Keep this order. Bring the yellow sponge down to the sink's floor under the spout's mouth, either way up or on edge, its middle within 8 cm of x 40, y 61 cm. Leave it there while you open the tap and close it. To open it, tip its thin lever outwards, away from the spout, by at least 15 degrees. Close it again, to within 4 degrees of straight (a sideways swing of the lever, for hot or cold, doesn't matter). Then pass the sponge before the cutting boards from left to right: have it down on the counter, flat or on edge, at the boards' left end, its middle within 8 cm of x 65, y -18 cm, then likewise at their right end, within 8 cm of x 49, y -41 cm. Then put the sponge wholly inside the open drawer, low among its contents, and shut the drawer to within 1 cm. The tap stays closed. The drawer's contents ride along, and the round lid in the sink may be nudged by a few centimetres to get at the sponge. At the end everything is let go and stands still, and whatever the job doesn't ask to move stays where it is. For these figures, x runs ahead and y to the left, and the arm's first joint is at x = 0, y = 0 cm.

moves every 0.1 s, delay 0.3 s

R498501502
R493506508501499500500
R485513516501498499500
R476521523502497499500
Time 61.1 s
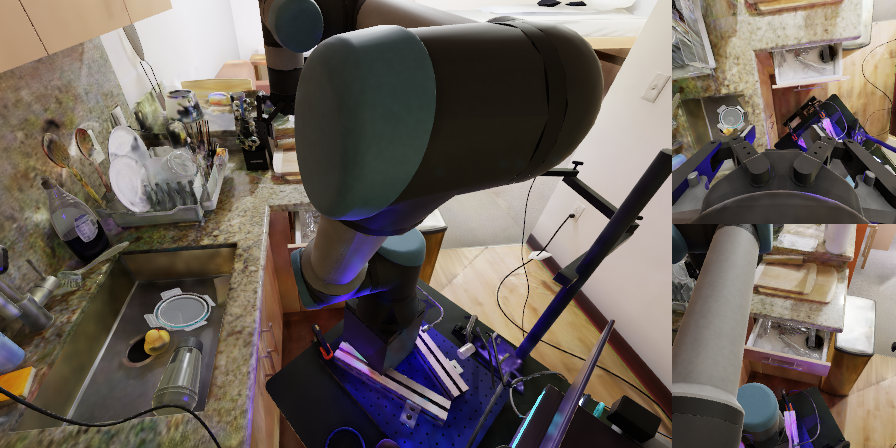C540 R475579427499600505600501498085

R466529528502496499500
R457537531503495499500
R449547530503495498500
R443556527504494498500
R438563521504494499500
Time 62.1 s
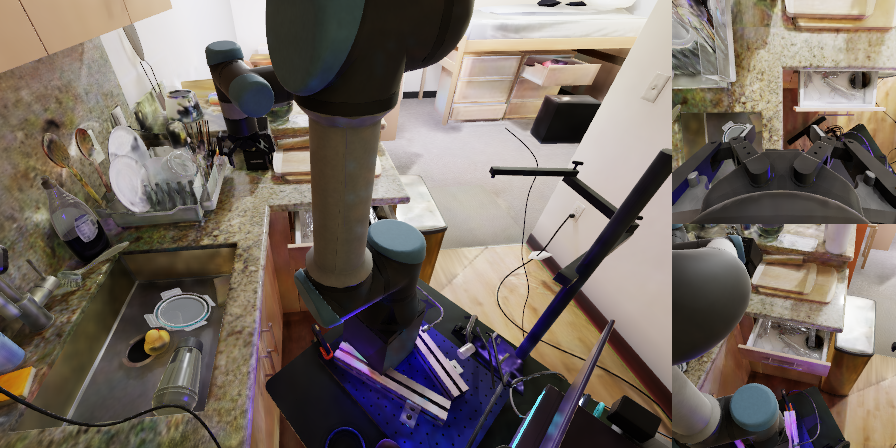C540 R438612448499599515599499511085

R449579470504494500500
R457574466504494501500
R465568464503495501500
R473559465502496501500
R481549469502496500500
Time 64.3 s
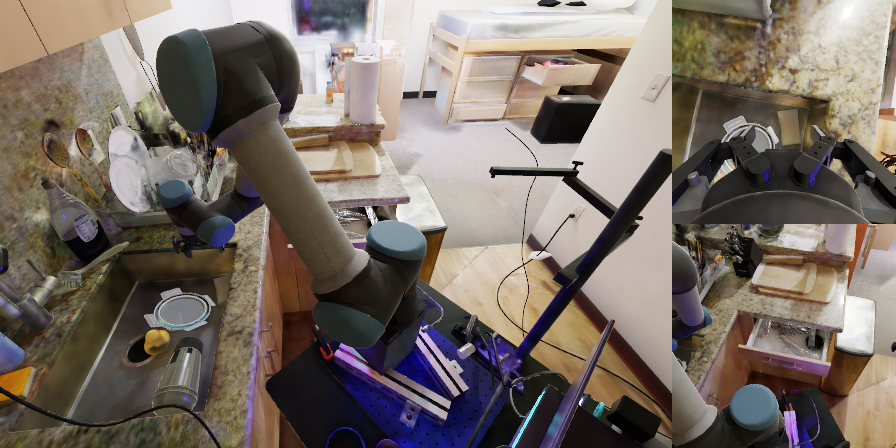C540 R398678427491596526596501527085

R501532500
R500508501
R499500502
R499500502
R499499502
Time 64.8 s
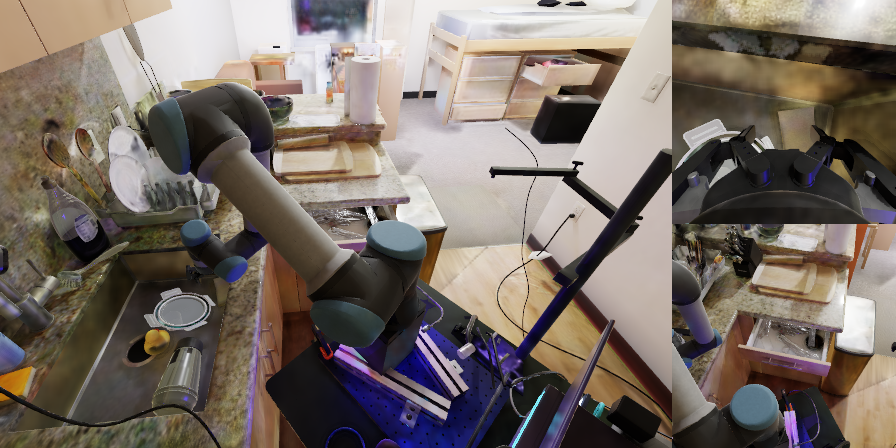C540 R396707428486596525596507527085

hold
hold
R501505502500500500491
R502511503500500500491
R502515504500500500491
R501514502
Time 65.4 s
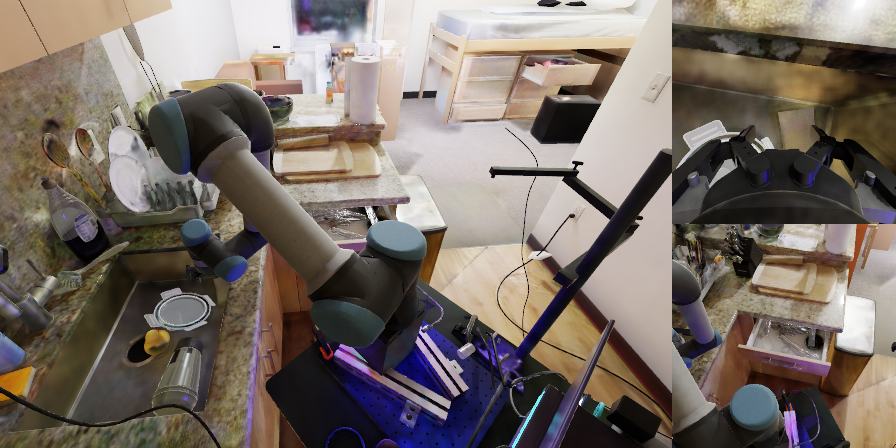C540 R396707428486596525596507527085

R501515501
R501511500
R500508500
R498503500
R497502501
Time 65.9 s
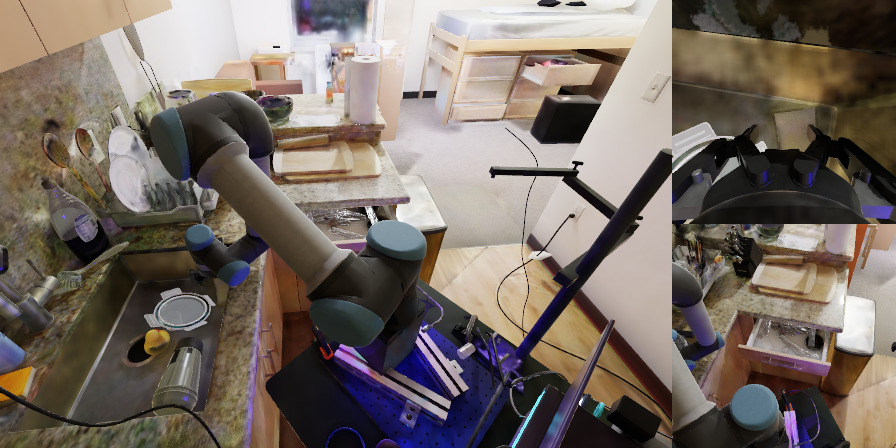C540 R396713429486596525596507527076

R494501502
R491501503
R492501502
R495501500
R497502498
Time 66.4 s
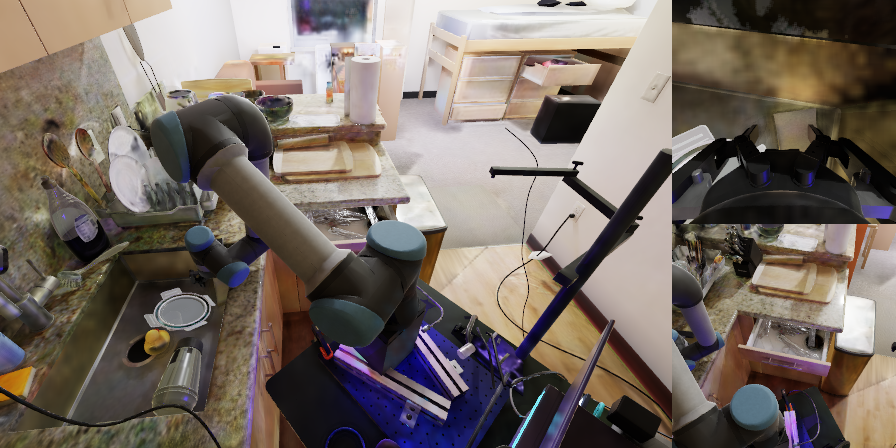C540 R395714430486596525596507527076

R497496498
R498489498
R504485500501496496500
R509485502502493493500
R512485503503490491500
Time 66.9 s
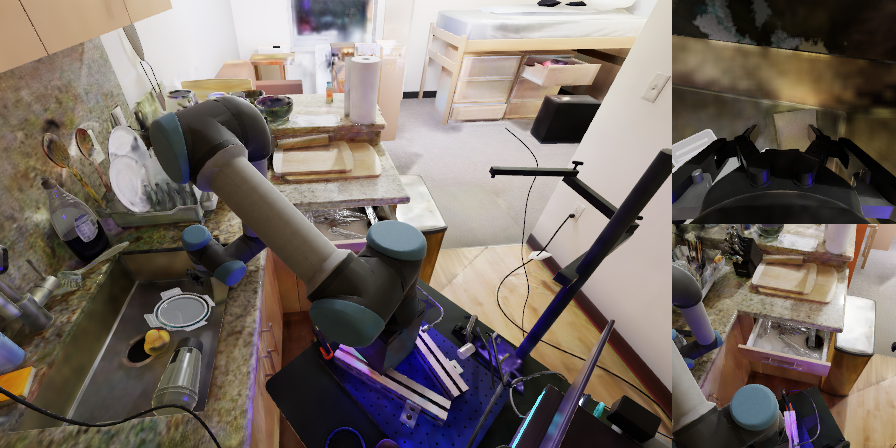C540 R393714431486596525596507527076

R512484503504490491500
R507489502503493494500
R503494500501497498500
R499498499
R499498499
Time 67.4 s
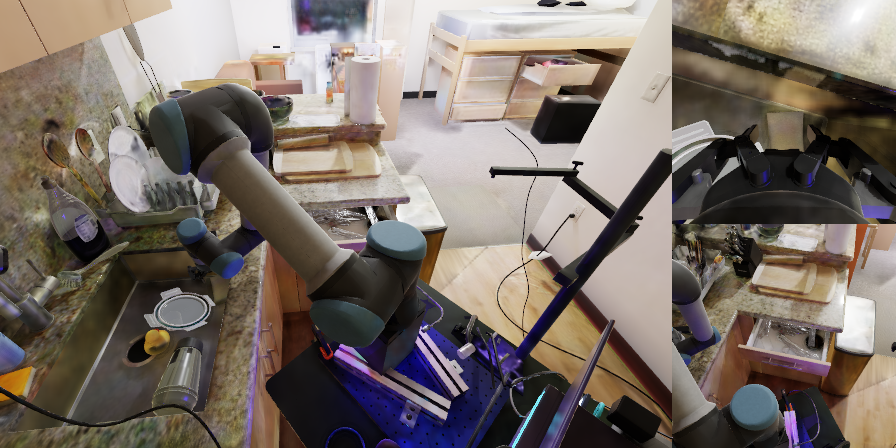C540 R397708432494596527593496537076

R499497500
R499497500
R499498499
hold
hold
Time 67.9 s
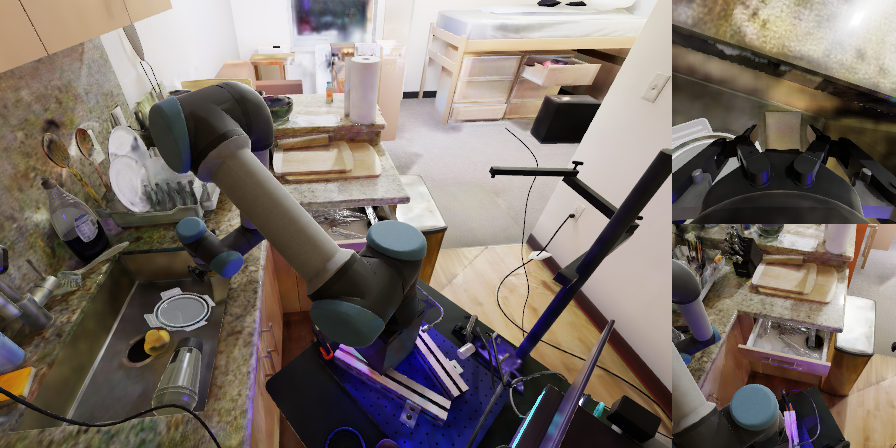C540 R397707432494596527592495538076

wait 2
R501506500
R502512500
R502517501
R502513501
R501514501
R502516501
R502516501
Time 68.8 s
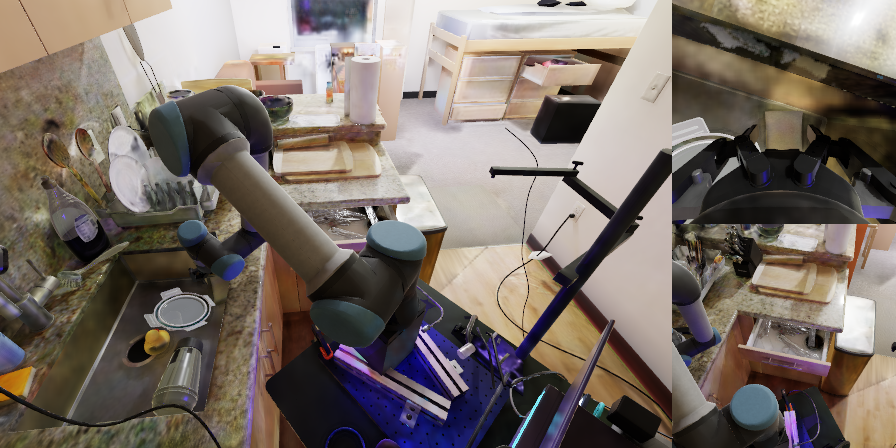C540 R397710432493596527592495539076

R502512500
R501507500500500499460
R501506500500500499460
R501504500500500499460
R501504500500500500460
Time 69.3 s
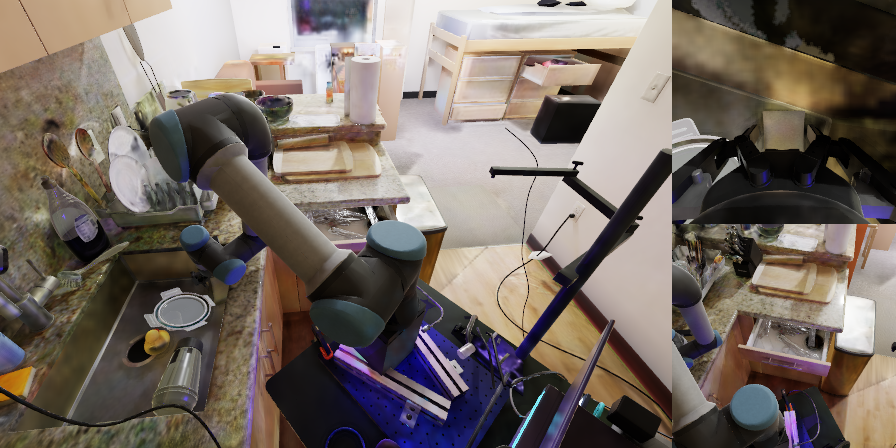C540 R398714432493596527592495539076

R501504500500500500460
R501503500500500500460
R501502500500500500460
hold
hold
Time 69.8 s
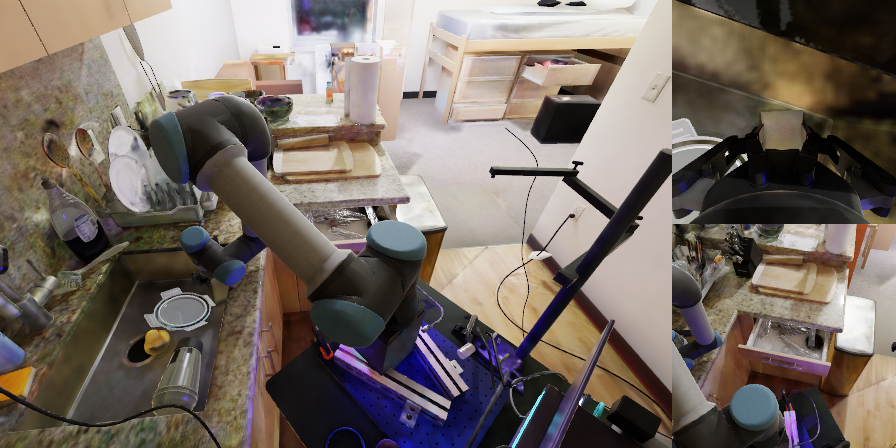C540 R397715432494596528592495539055

R502502499
R502502499
R500491499
R499480498
R497458496
R495444495
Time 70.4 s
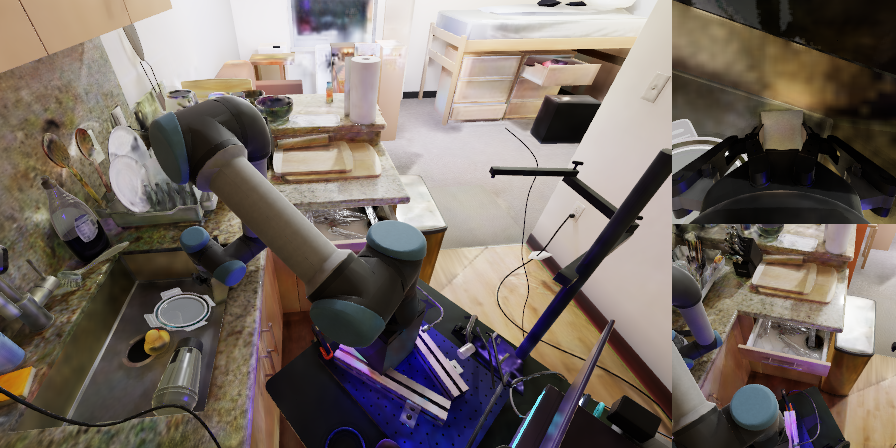C540 R397715432493596528592495539055

R494433494
R493433494
R494433494
R494433494
R496445495
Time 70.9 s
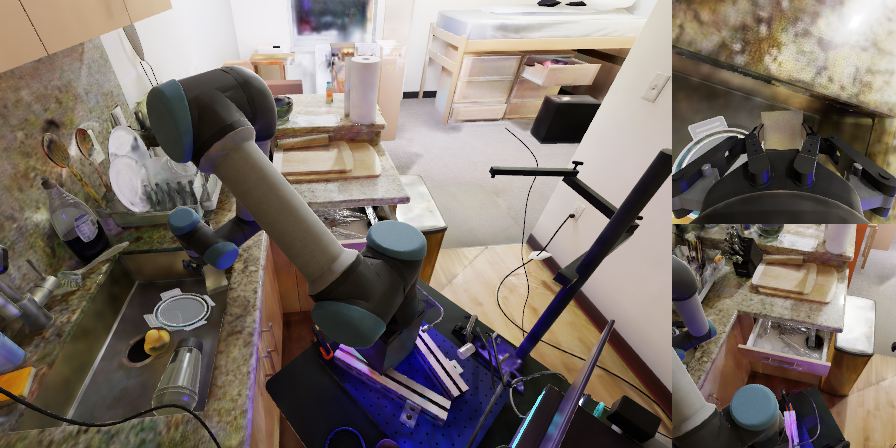C540 R396695430494596527592495539055

R496457496
R498478498
R498489499
R499497500
R499497500
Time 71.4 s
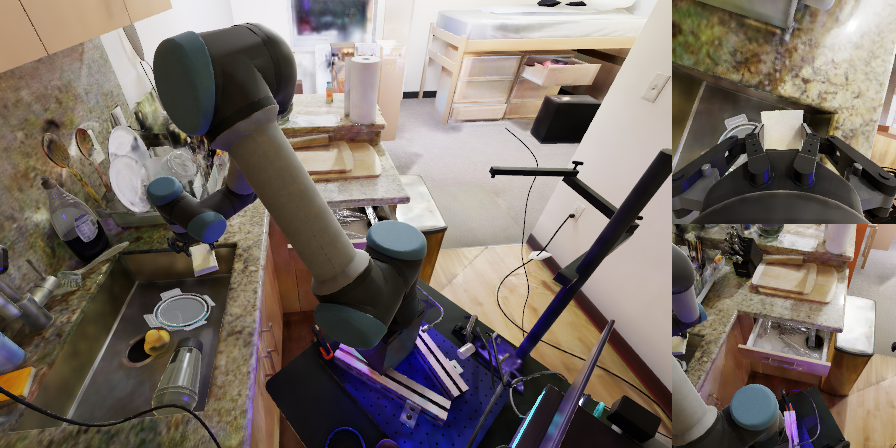C540 R394672428494596527592495539055

R499497500
R499497500
R500498500
hold
hold
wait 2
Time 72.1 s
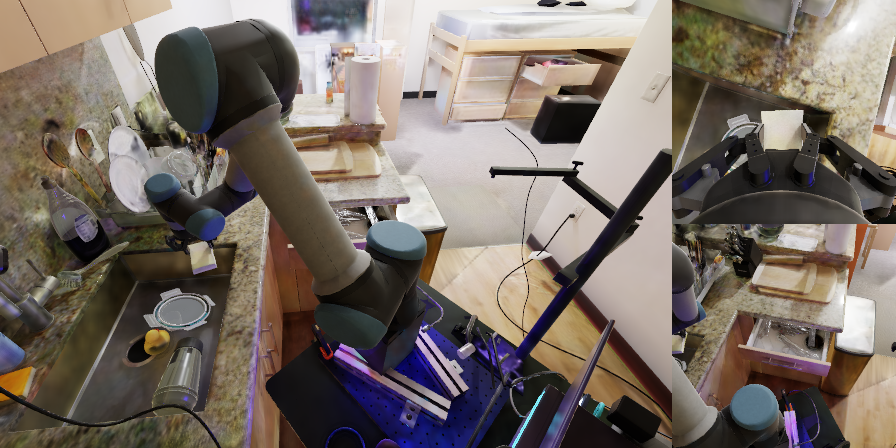C540 R394670428494596528592495539055

R494502495499497500490
R480508481499489500490
R460518458498478499490
R444529433497467499490
R435537411497459499490
R435544393497453500490
R440548379498450501490
R450549374498451501490
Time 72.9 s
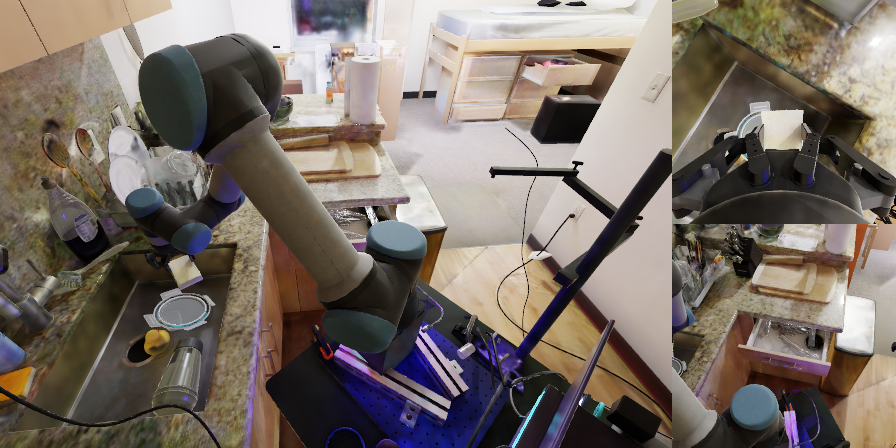C540 R379676412487597522577496564055

R463546377498454502490
R476542389498460501490
R487535411499468501490
R494524443499480501490
R499513474500491501490
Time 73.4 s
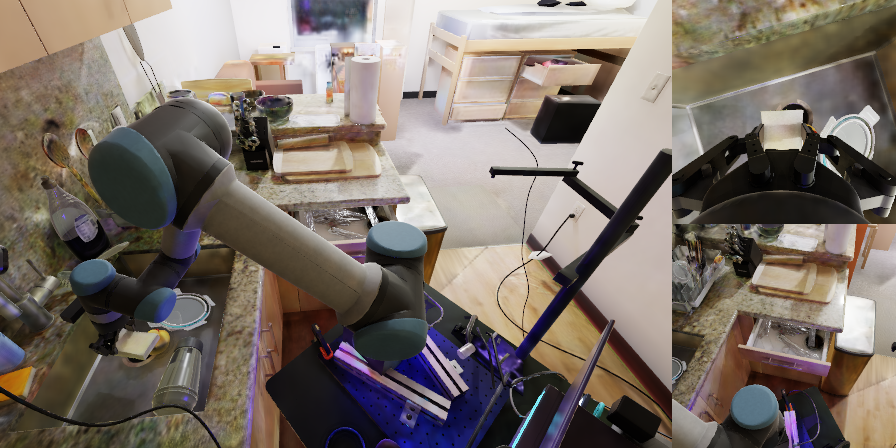C540 R355695359474596504514499599055

R501506493
R501504499
R502505499
R502505499
R501503500
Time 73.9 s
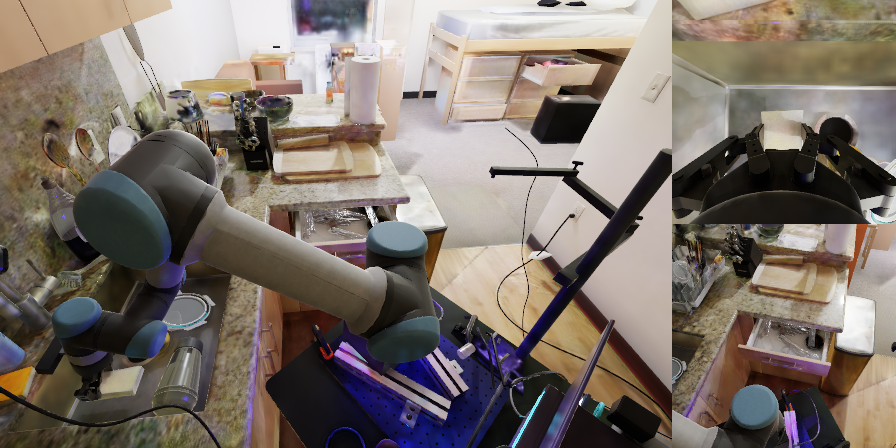C540 R352701340472596498491500600055

hold
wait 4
R500507500
R500513500
R500517500
R500516500
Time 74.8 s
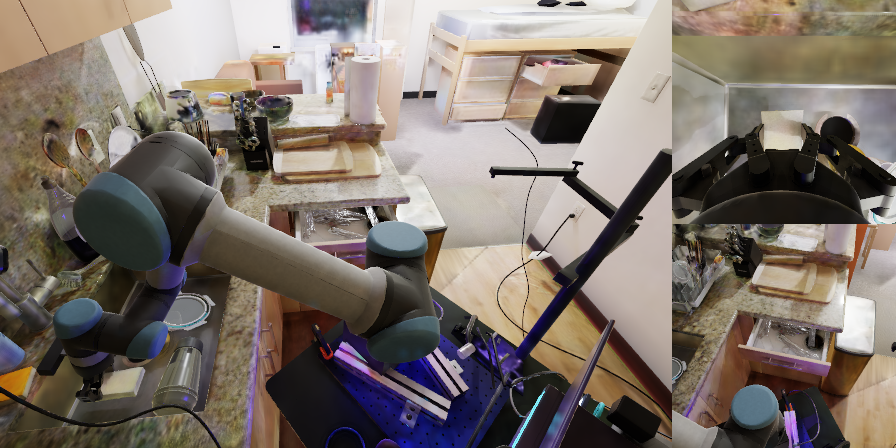C540 R352702340472596498490500600055

R500516500
R499516500
R499516500
R499511500
R500509500
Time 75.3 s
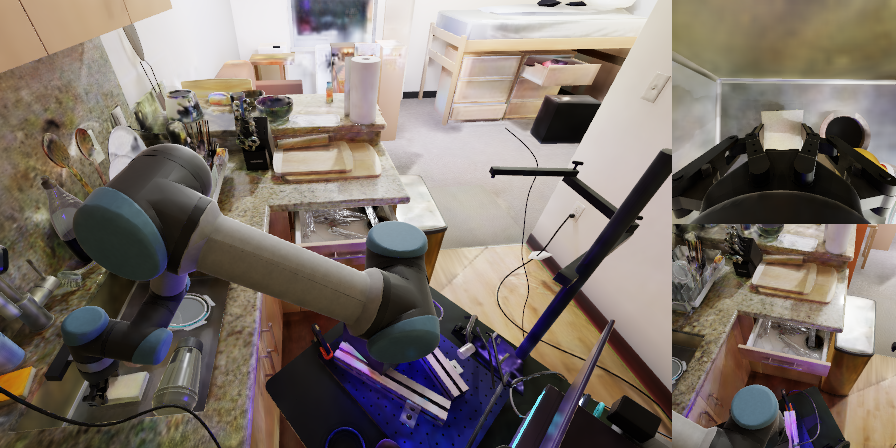C540 R352710340472596498490500600055

R500508500
R500506500500500500521
R500503500500500500521
R500501500500500499521
R500501500500500499516
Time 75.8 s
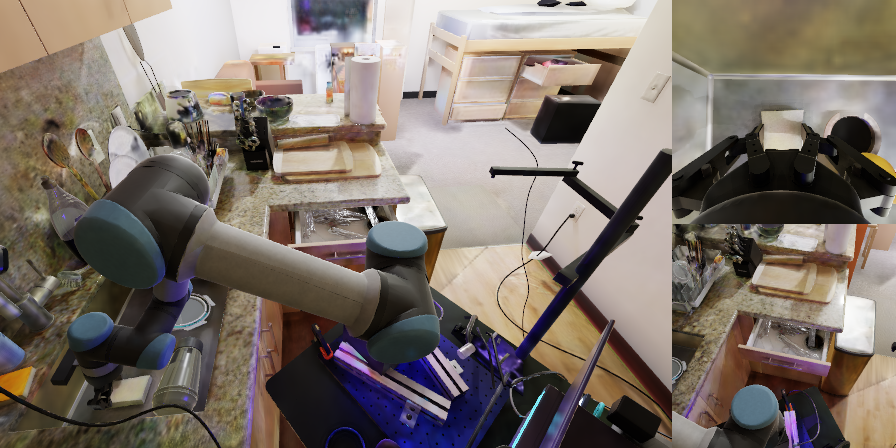C540 R352714340472596498490500600055

hold
hold
hold
hold
hold
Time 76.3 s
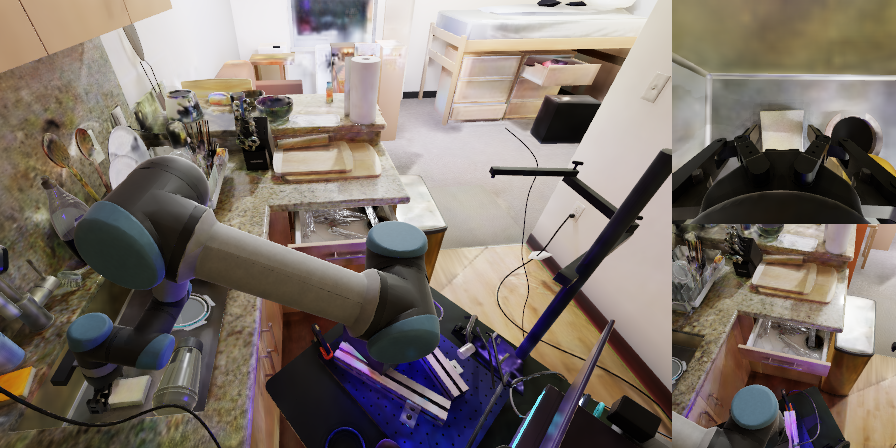C540 R352715340473596497490500600076

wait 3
R500489501
R499478502
R494458512499500503500
R489446521499500506500
R483440531499500509460
R480442535499500509460
R474447539499500510460
R470449540499500510463
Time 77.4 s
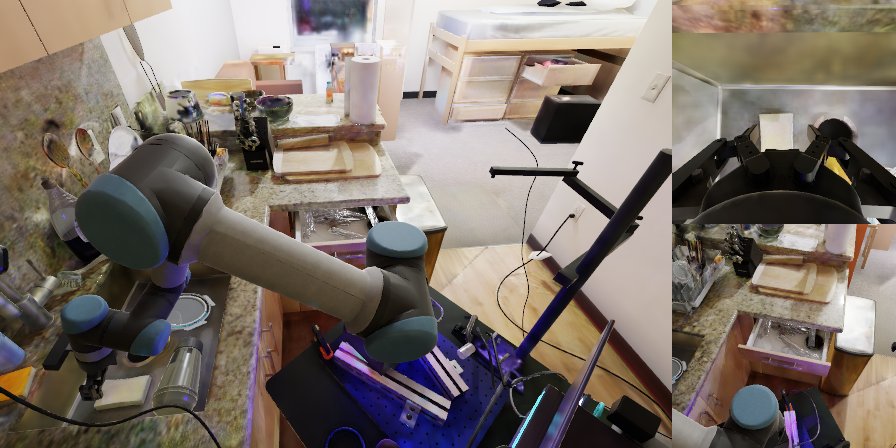C540 R350701344469595497490500600076

R466451540499501511479
R466451541499501511488
R466451541499501511500
R466451541499500511500
R465450541499500512500
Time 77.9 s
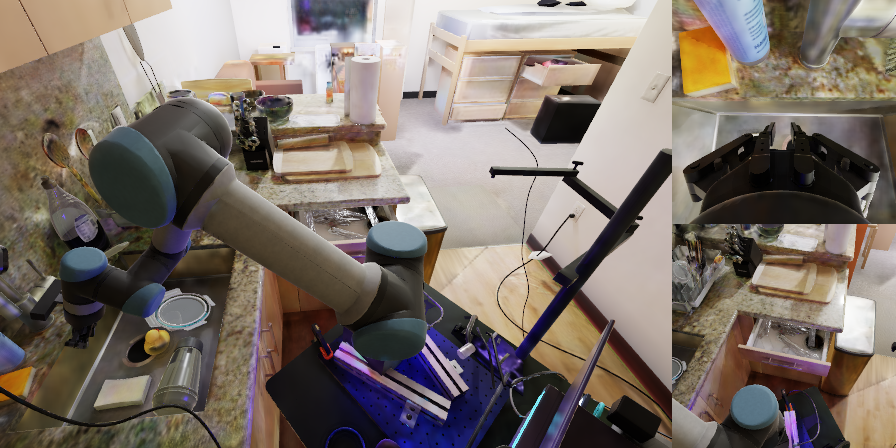C540 R339680360456590495490500600025

R465450542499500512500
R465449542499500511500
R466449542499500511500
R473457534500500509500
R479466527500500508500
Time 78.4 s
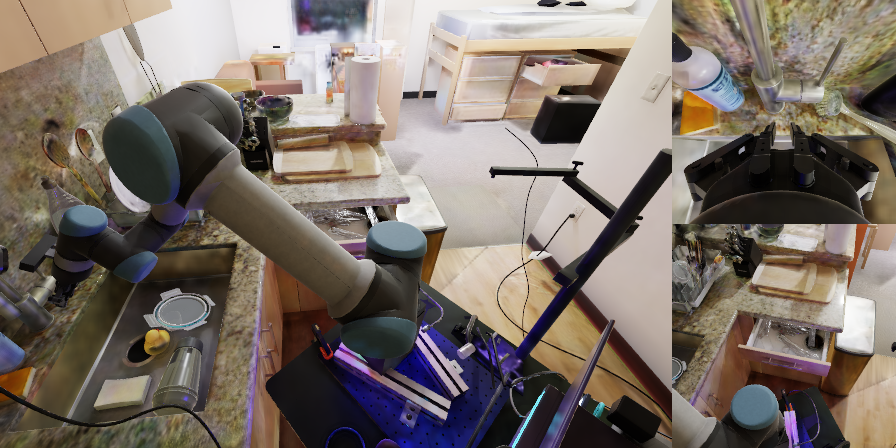C540 R324661378442581494490501600024

R489480514500500504500
R494488508
R499495503
R499495503
R500495502
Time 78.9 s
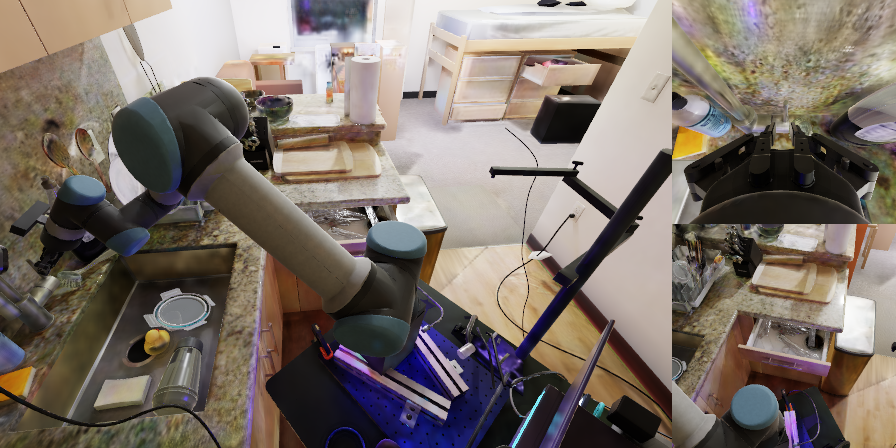C540 R314648389434575493490500599024

R500495502
R500496502
R500498502
hold
hold
hold
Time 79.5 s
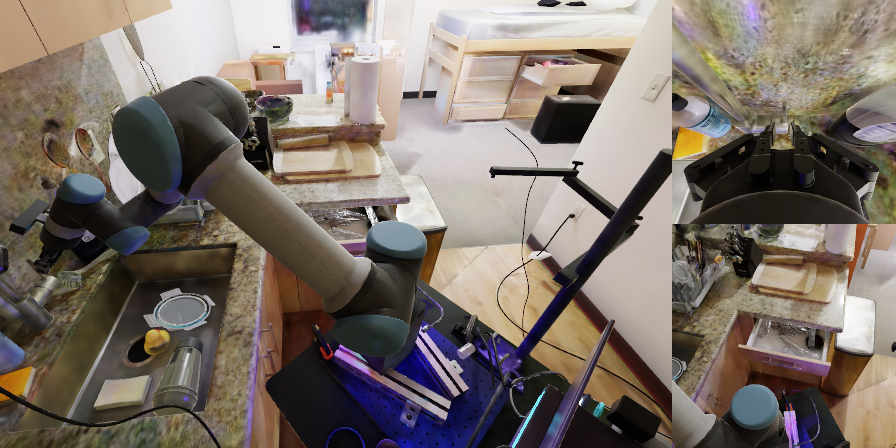C540 R314647390434574493490500599024

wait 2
R494499500
R488499500
R483500500
R484503499
R486504498
R487505497
R489506497
R490507498
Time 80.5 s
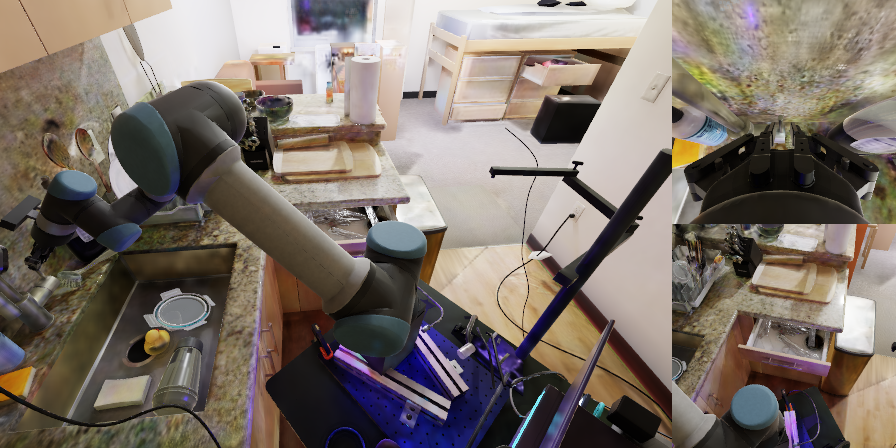C540 R309644391433574493490500599024

R492507500
R493507500
R496508501
R498509502
R499509504
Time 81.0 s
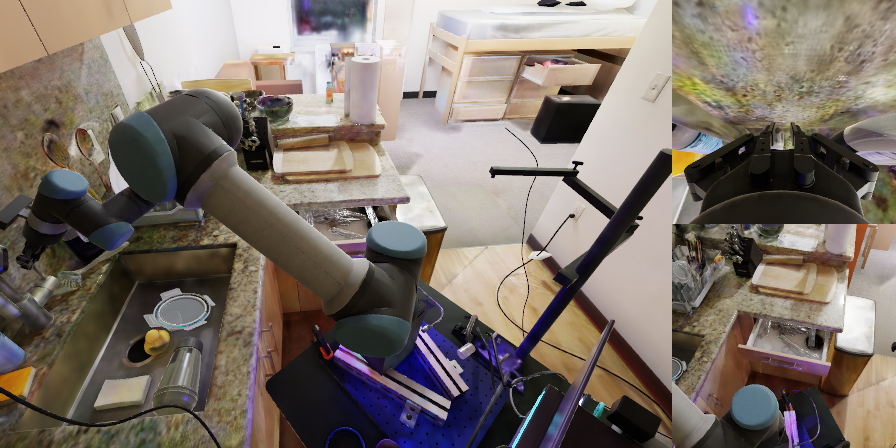C540 R304644391433574493490500599024

R499509505
R500509504
R500509503
R500509503
R500509504
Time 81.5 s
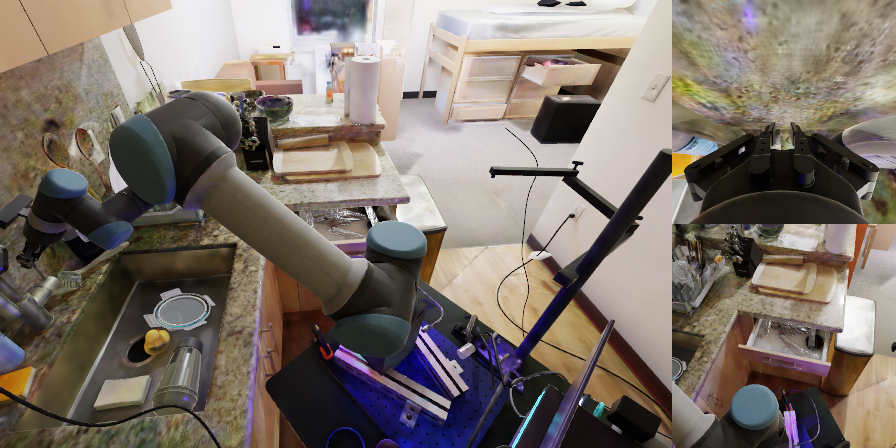C540 R303645393433574493490500599024

R500509504
R500509504
R500509504
R500509503
R500509503
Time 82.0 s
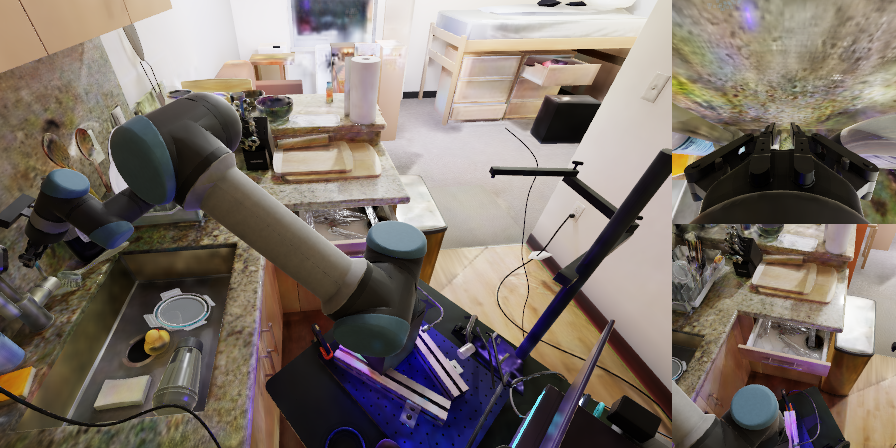C540 R303646394433574493490500599024

R500509503
R501509503
R501509503
R500509503
R500509504
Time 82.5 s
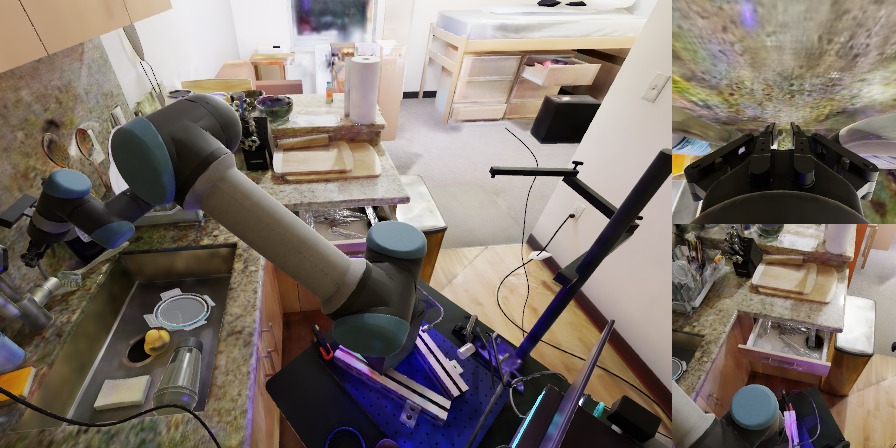C540 R303646395433574493490500599024

R500509503
R501509503
R501508503
R501508502
R501507501
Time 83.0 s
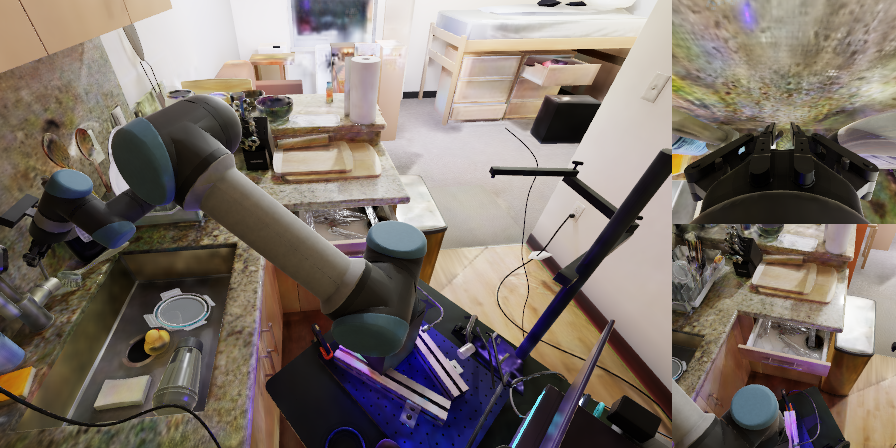C540 R303647396433574493490500599024

R500507501
R500505501
R500504501
R501502500
hold
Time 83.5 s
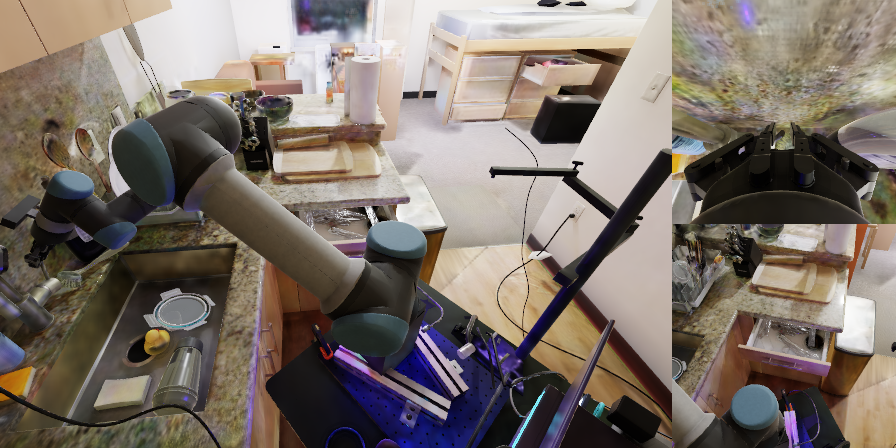C540 R303648396433574493490500599024

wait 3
R500500495
R501499491
R501495486
R502489483
R501486482
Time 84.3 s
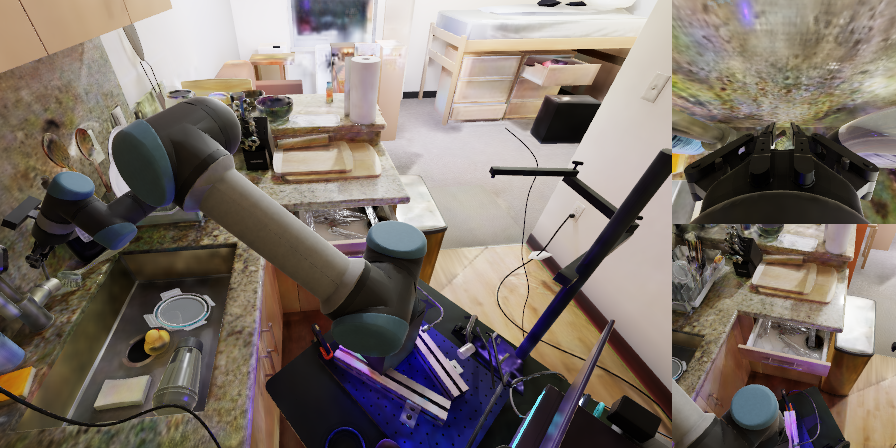C540 R303649396434574493490500599024

R501487481
R500489483
R500490485
R500492487
R500493487
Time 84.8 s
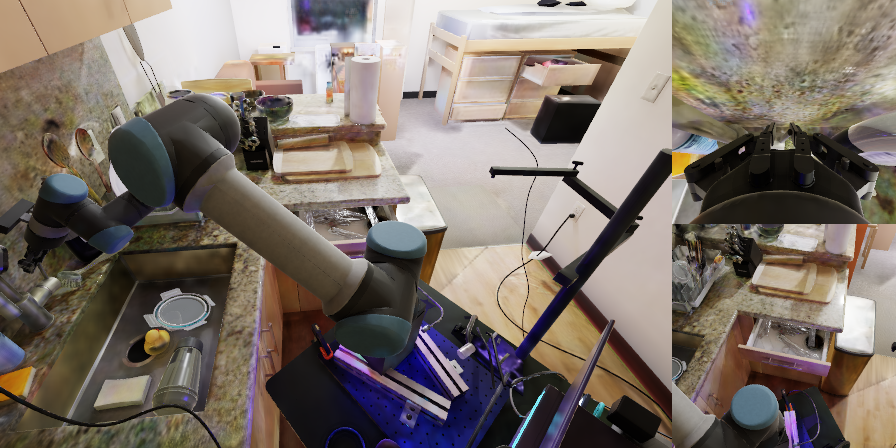C540 R304647391434575493490500600024

R500494489
R499493492
R498493500
R498492506
R498492505
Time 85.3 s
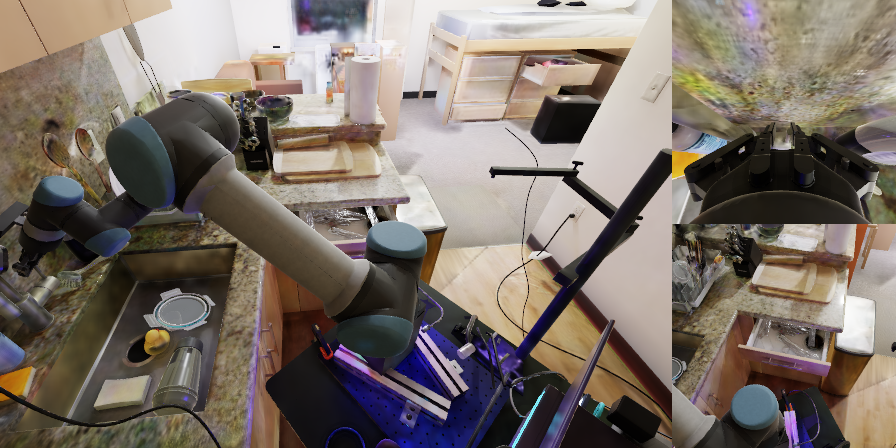C540 R304647387434575493490500600024

R505480504
R511467503
R525453507501500498540
R533451508501500496540
R540448509501500495540
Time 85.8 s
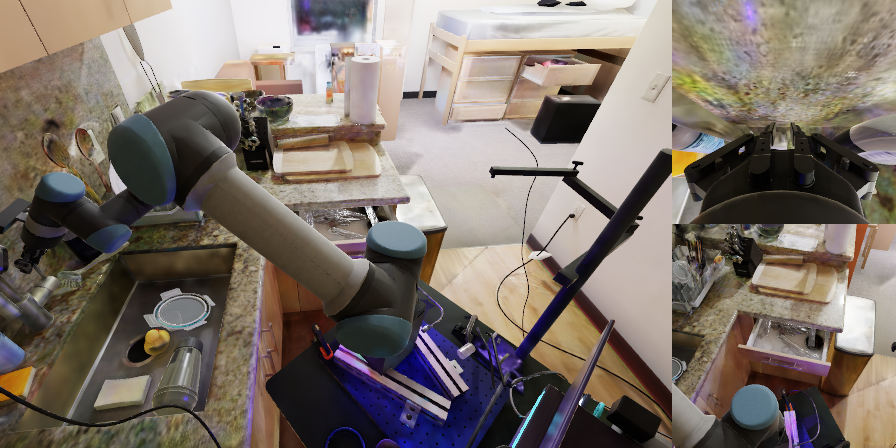C540 R305644390434575493490501600024

R540449509501500495539
R533459508501500496527
R524468506501500496514
R512482503
R505488500
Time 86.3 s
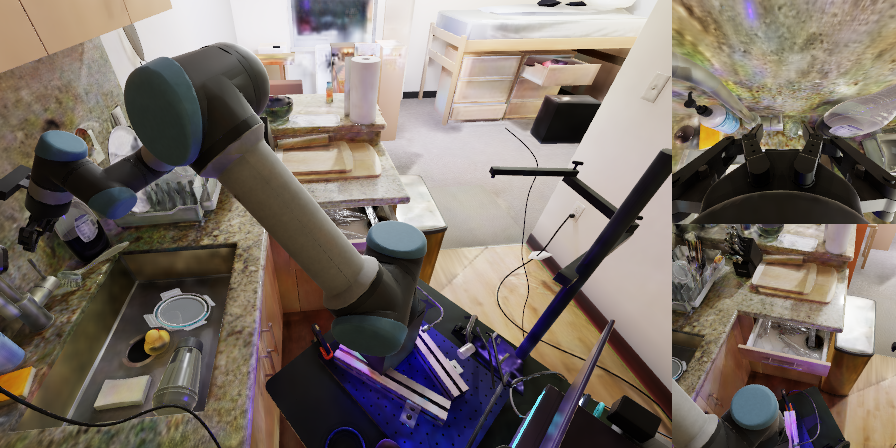C540 R320625393440580494491500600068

R500494499
R500494499
R500494499
R500494499
R499495499
R499497499
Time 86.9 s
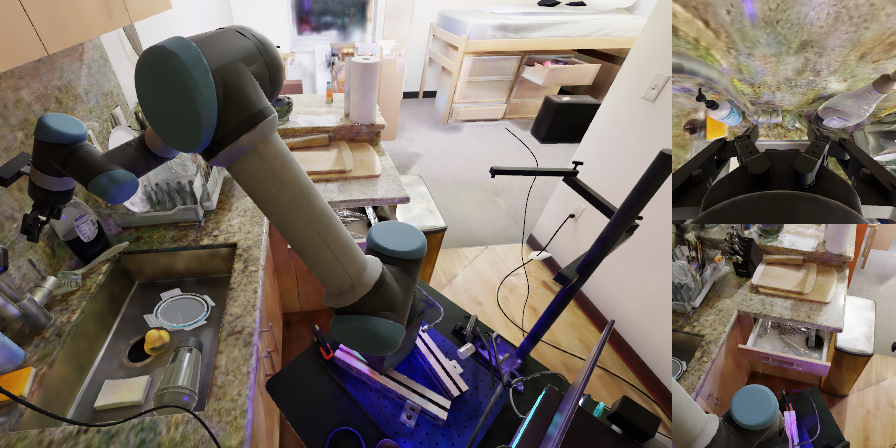C540 R325620395442582495491500600076

R500498499
hold
hold
hold
hold
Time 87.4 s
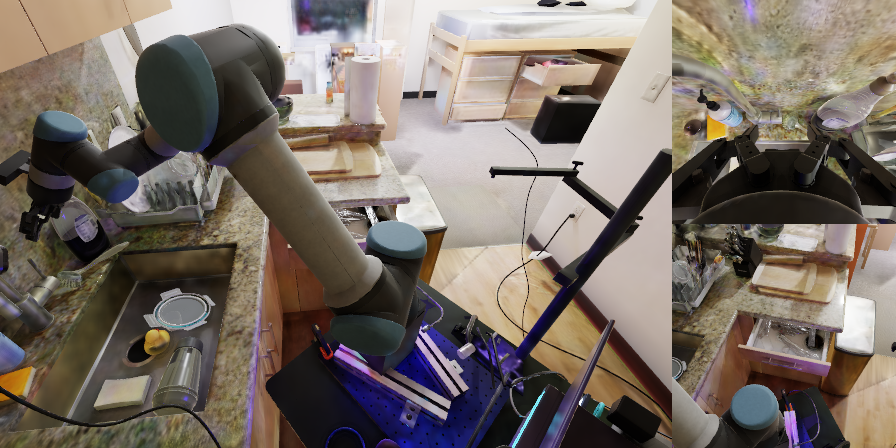C540 R325619395442581495491500600076

R500521487499500499500
R507576455499500494500
R524644413499500487500
R523618429499500489500
R545634417500500487500
R568641412502500487500
R563625422502500488500
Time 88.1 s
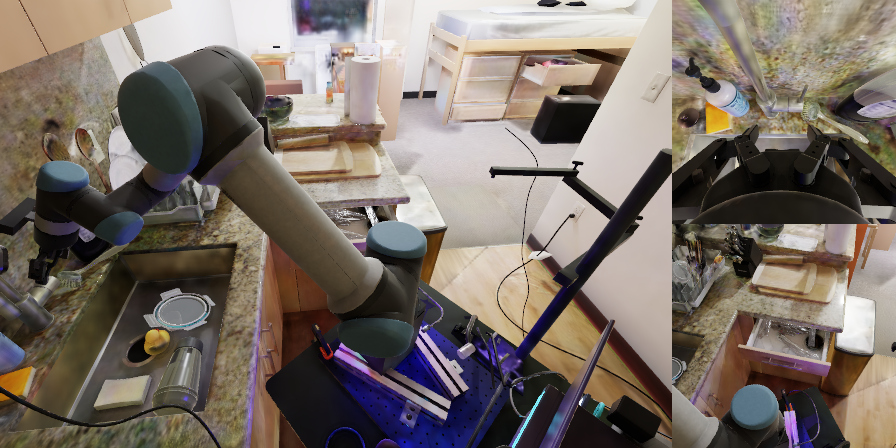C540 R329648376449586494490502600076

R563596441503500490500
R547562463502500493500
R541554468502500494500
R513516493
R503505500
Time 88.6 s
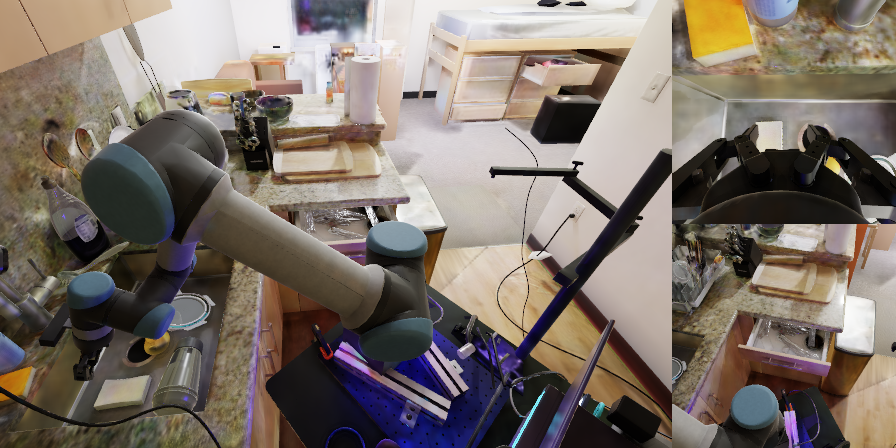C540 R352696345463593496490501600076

R503505500
R503505500
R503505500
R502504500
R501502500
hold
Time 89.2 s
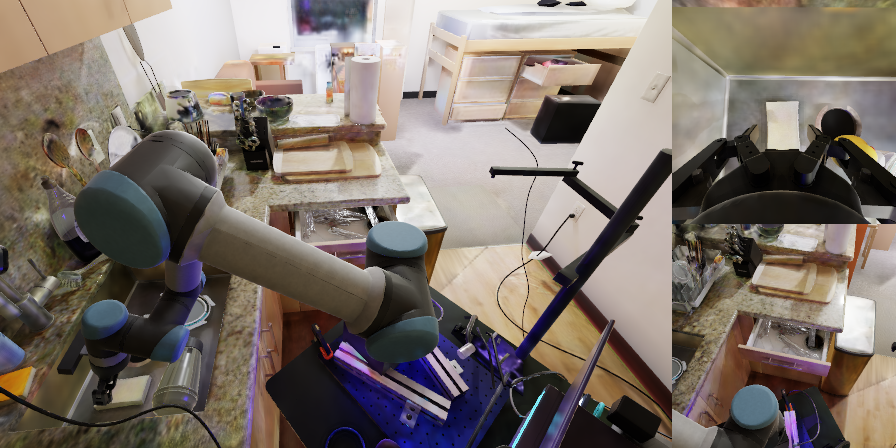C540 R358704340465594497490500600076

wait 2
R500506500500499500506
R499512500500498500506
R499517500500497500506
R498516500
R499516501
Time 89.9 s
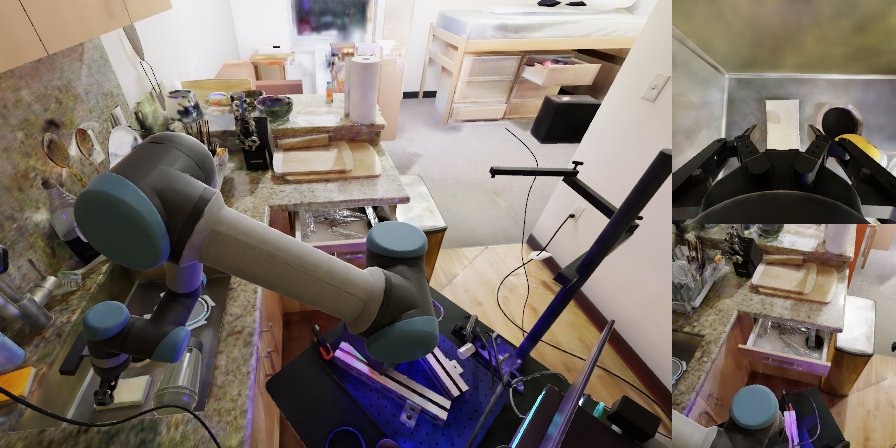C540 R359705340466594497490500599079

R498515501
R499514501
R499511501
R499509501
R499505501500499500460
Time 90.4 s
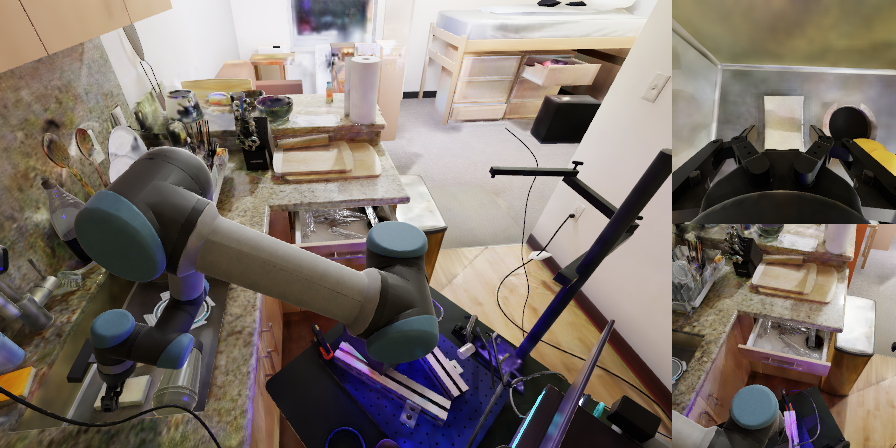C540 R359713340466594496488500599082

R498502501500499500460
R499500501500499500460
R499499502499500500460
R499499502499500500460
R499500502500500500460
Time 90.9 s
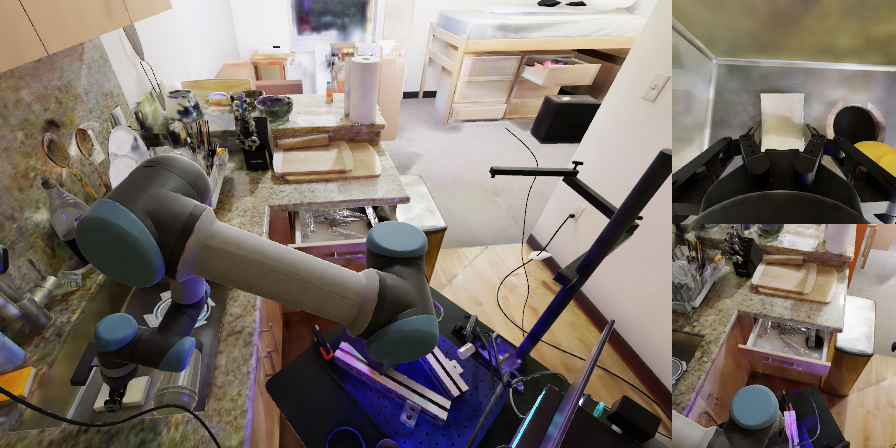C540 R358716340466594496487500599060

R499499501500500500460
hold
hold
hold
hold
